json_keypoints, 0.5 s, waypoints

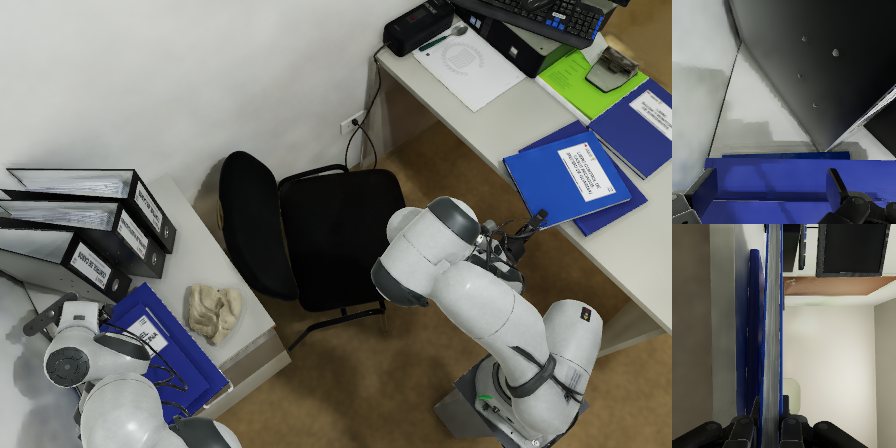R 260 -684 38, 13 -99 2, -1 2 100, 17. L 699 417 118, 53 6 -85, 10 -100 0, 89. Camera 137 105 1358, 31 -23 -92, -60 -80 0
{"right": {"points": [244.3, -565.4, 35.4, 260.2, -684.7, 19.5, 259.7, -684.0, 56.3]}, "left": {"points": [636.0, 409.8, 220.0, 704.9, 362.1, 118.1, 694.0, 470.9, 118.5]}}

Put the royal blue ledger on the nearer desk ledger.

{"right": {"points": [238.0, -574.9, 22.6, 253.5, -694.1, 14.6, 253.5, -693.7, 34.7]}, "left": {"points": [636.9, 410.8, 220.3, 704.4, 361.9, 118.1, 694.8, 470.8, 118.1]}}
